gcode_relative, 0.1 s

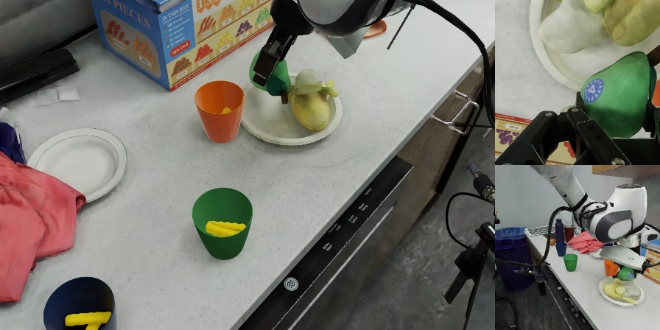R 631 -162 72, 33 3 -94, -7 100 1, 53. Camera 338 438 612, 31 -57 -76, -88 -48 0

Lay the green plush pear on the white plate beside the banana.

G91 G1 X0.0 Y0.0 Z0.0 A0.0 B0.0 C0.0 S12.1
